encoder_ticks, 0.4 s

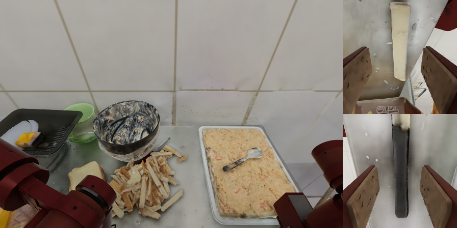R joints 34 62 -26 -116 91 67 -5, 370 -298 33, -1 0 -100, 100 1 -1, 35. L joints -33 90 12 -114 -103 86 -36, 353 170 50, -7 23 -97, -97 -26 1, 41. Base. Camera 272 -2 569, 75 0 -66, 0 -100 0
2434,2758,1756,732,3082,2814,1991,35,1677,3074,2185,753,874,3024,1642,41,0,0,2048

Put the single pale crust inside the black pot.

2539,2747,1767,726,3195,2838,1947,34,1711,3063,2226,735,919,3002,1632,42,0,0,2048
